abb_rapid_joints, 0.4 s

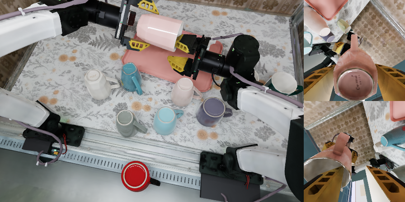R joints 19 74 28 44 -58 107, 249 -53 238, 18 98 -3, -32 3 -95, 45. L joints -28 81 62 -10 58 -110, 275 17 285, 6 -96 -26, 71 -14 69, 76. Camera -119 -67 701, 40 8 -91, 20 -98 0
T_ROB_R: MoveAbsJ [19.3,73.8,28.2,44.0,-58.2,106.8], vmax, fine, tool0;
T_ROB_R: g_MoveTo 45.1;
T_ROB_L: MoveAbsJ [-28.4,80.8,62.2,-9.5,57.6,-109.6], vmax, fine, tool0;
T_ROB_L: g_MoveTo 76.0;

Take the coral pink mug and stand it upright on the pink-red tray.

T_ROB_R: MoveAbsJ [21.2,75.3,30.2,45.4,-55.2,106.5], vmax, fine, tool0;
T_ROB_R: g_MoveTo 45.8;
T_ROB_L: g_MoveTo 34.8;
